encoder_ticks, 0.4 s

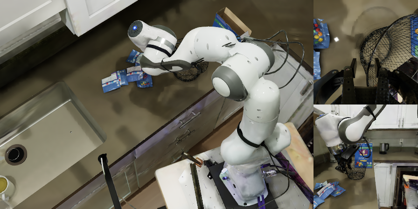R joints -2 16 25 -118 -32 117 47, 520 118 78, -3 -43 -90, -7 -90 43, 41. Camera -312 486 1575, 40 -15 -90, -34 -94 0
2025,2225,2334,702,1682,3378,2579,41

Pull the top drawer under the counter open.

2025,2218,2336,699,1688,3375,2578,40
